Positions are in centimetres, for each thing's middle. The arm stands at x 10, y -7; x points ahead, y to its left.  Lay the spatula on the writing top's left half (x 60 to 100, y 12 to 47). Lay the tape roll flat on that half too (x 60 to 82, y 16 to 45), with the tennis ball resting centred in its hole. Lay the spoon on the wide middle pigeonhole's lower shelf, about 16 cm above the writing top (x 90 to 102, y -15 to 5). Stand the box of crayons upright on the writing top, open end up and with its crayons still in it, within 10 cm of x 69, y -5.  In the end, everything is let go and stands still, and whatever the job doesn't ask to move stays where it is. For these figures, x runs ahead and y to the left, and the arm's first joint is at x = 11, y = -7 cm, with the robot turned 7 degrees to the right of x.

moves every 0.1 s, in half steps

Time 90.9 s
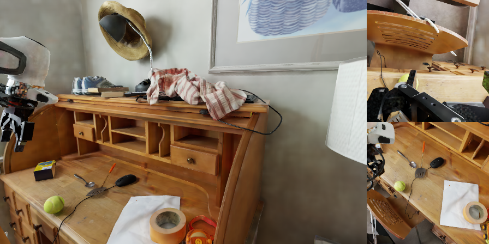C511 R365552389470595489414478546089e333442299

R488514526508492493500
R473530550514486486500
R454554589525472476500
R433572614531464468500
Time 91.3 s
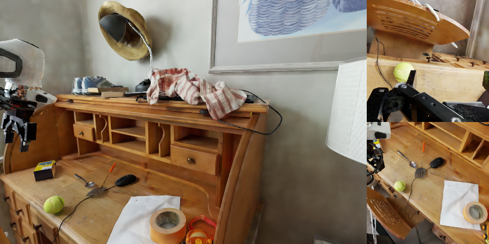C511 R363556398478598495409482538089e332442301

R424582630531458463500
R422588632531456461500
R427588635529456464500
R431588638528456466500
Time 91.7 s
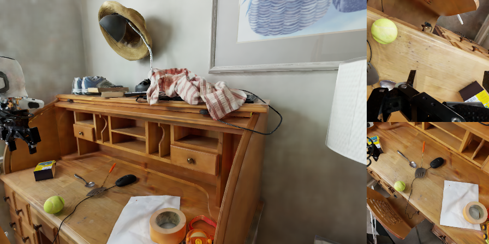C511 R351568417498600509401497514089e334442311

R430588642525454476500
R427590645524454483500
R426588654523454494500
R424590659522452503500
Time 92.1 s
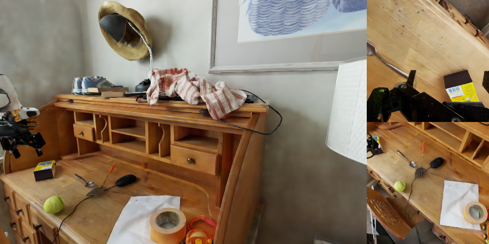C511 R342578433505598521401507493089e338444327

R422592662521450511500
R421594663521448518500
R426588654522448520500
R436582646524450519500
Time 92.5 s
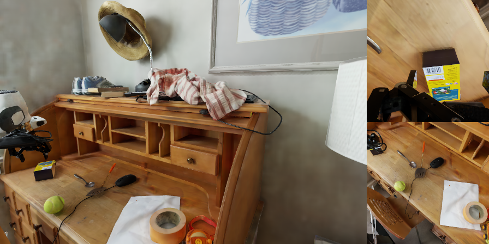C511 R328592455490594532406502466089e348456351

R451566622521460516500
R463552603519468512500
R477530572513480508500
R485514548510488505500
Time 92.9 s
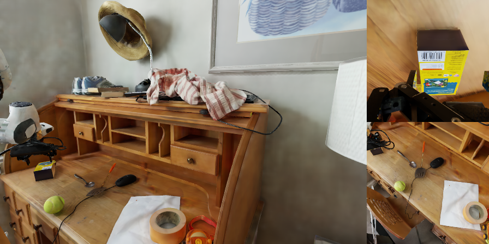C511 R323600467479591537411499454089e356467362

R492502531507492502500
R494494519504494499500
R497494514504494499500
R498494511504494499500
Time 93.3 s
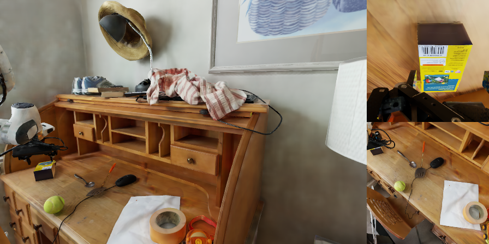C511 R322600469478590538412499452089e357469364

R501498508
R502500506
R501502504
hold
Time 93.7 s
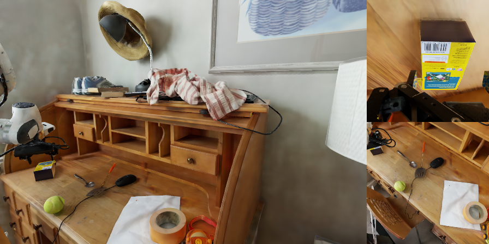C511 R323599470478590539413500451089e358469364

hold
hold
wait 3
R499528509
R498556518500502500500
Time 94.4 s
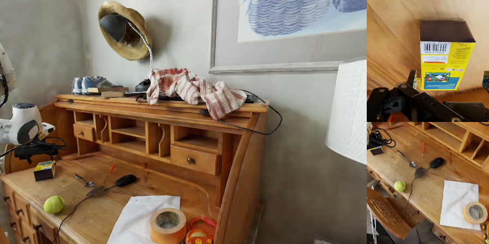C511 R322600470478590538413499451089e358469364

R495576521
R493588522
R490578520
R492564520
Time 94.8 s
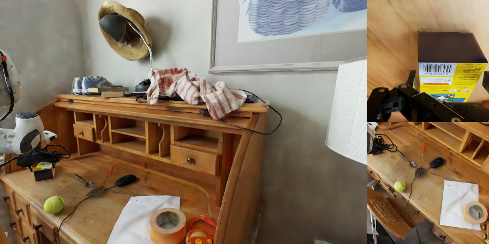C511 R321611471477590538413498451089e357477370

R498538518
R501518515
R504506511
R503500509
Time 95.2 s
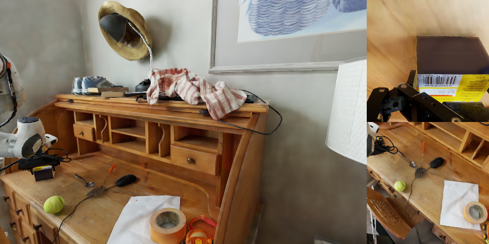C511 R321615473477590538413498451089e357480373

R504500505
hold
R500500500499502498460
R500498500499502498460
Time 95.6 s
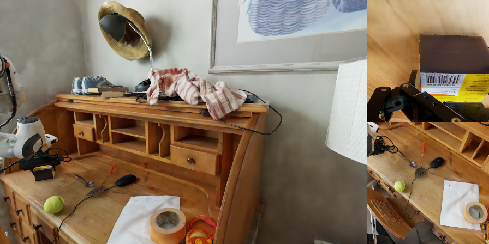C511 R321615473478590539413500451081e356481373

R500498500498502501460
R502496499498502501460
R506480494498502501460
R509462490498502501460
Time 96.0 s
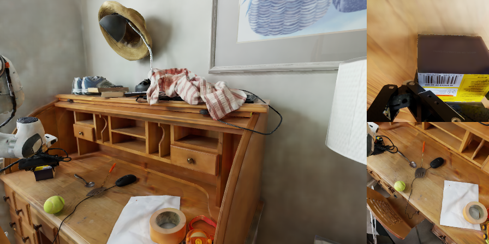C511 R321615474478590539413500451075e356480373

R530446472
R549430453
R544438450
R532454452
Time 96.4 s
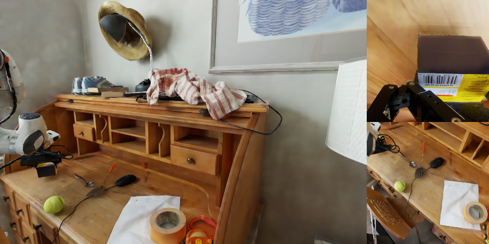C511 R327609472478589540411499454075e359477370

R514470461497494497490
R497480469497494497490
R491484476497494497490
R495484481497494497490
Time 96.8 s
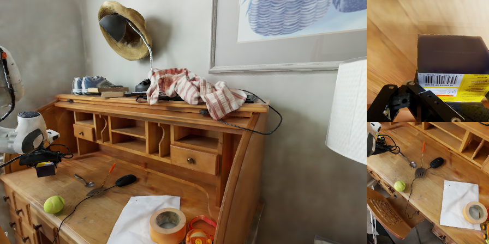C511 R328608470478589540411499454075e360475368

R499484485497494497490
R503486490
R506492494
R505498496
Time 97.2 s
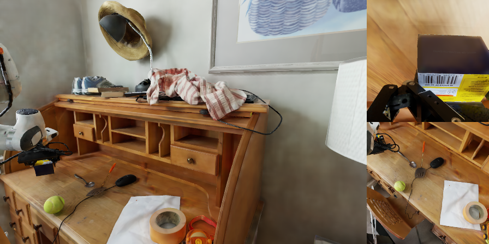C511 R327606468479590538413500451075e360472366

hold
R498504501
R497504503
R498502505
R498502505
R498502505
R499502504
R499502504
R499504504
R520504484
R543506465501498502490
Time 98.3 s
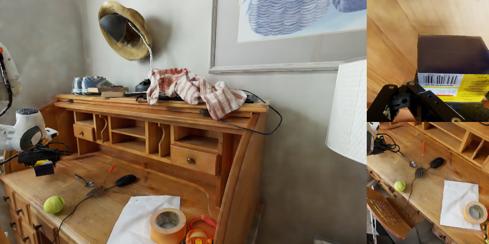C511 R329606467479590538413500451075e361472365

R578508427501494502490
R608510397502490499490
R625508376504488499490
R630502366506488498490
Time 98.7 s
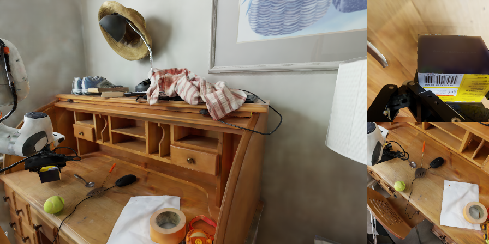C511 R344609454477591535414498448075e373471357

R623492364508486497490
R616484367508482497490
R590500391507486495490
R568522412505490496490
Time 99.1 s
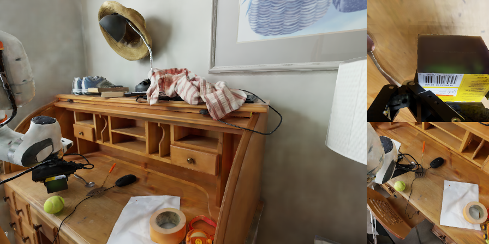C511 R364610435475590535417500444075e388470341

R532534446503492497490
R501534478504494499490
R487522500506496500490
R484510510506496500490
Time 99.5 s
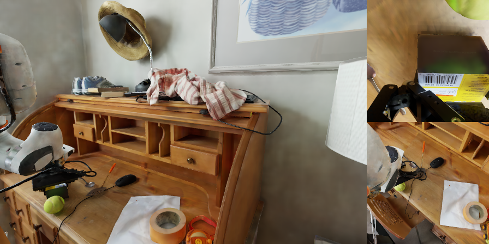C511 R367615429475591533419499442075e391471339

R490502512508498499490
R494500513508498499490
R496500512508498499490
R496500512508498499490
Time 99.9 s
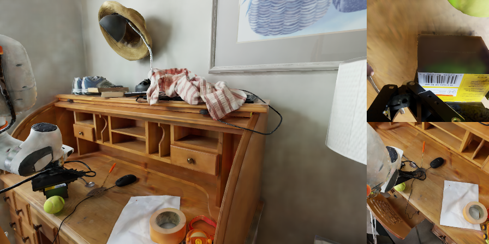C511 R367615430475591534419500441075e391472339

R495500510
R496500508
R498500505
R501498504
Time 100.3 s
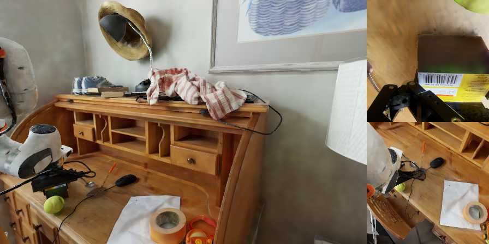C511 R366615430474590536420501440075e392473340

R503498503
R503498503
hold
hold
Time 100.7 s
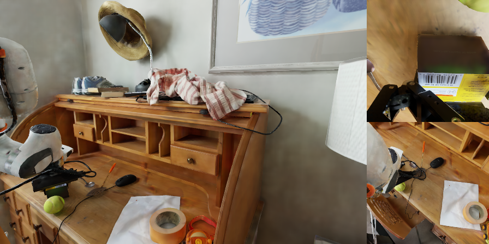C511 R366615431475590537420502441075e392473340

hold
hold
hold
R499500498497500499514
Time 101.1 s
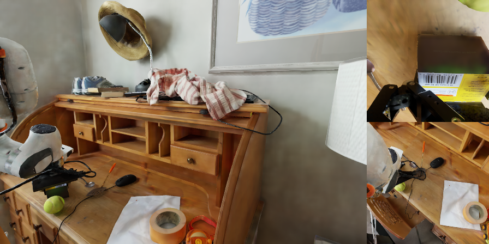C511 R366615431475590537419501441075e392473340

R499500498497500499514
R499500498497500499514
R501500496497500499508
R501482496
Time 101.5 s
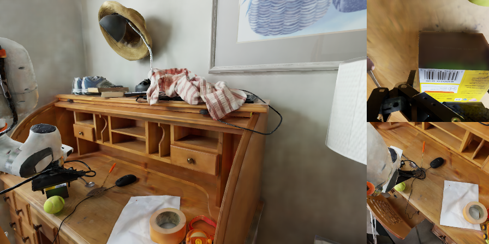C511 R366615432475589537419501441089e391473340

R499464496
R497434499
R496410495
R531416508495516498500
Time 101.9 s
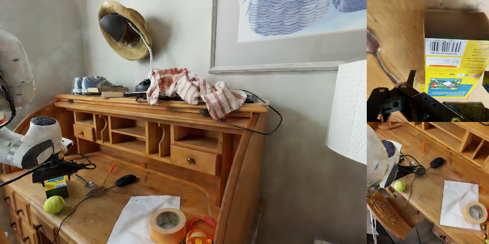C511 R365608435474589538419502441089e391470337

R562434520492534495500
R601470538490548495500
R624496560490556495500
R640508577490558495460
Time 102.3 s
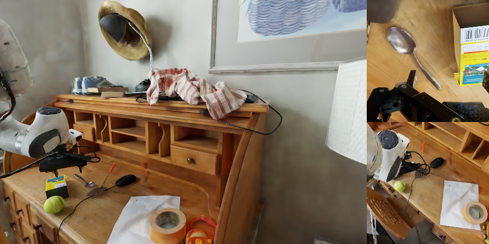C511 R377601440483590541409502458089e386465336

R647514589490556497460
R636514587494550500460
R625516580494544502469
R596524561496534506479
